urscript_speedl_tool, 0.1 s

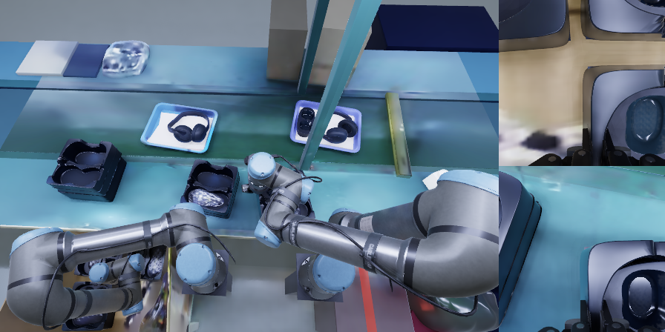R 29 949 386, 1 99 17, 99 -3 12, 11. L -597 1414 111, 1 100 3, 5 -4 100, 11. Camera 1068, -1 89 46, 100 1 0

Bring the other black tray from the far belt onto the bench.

speedl(in_tool([-0.014, -0.005, 0.090, 0.00, 0.00, 0.00]), a=5) # right
rq_move(254) # right
speedl(in_tool([0.000, 0.000, 0.000, 0.00, 0.00, 0.00]), a=5) # left
rq_move(255) # left
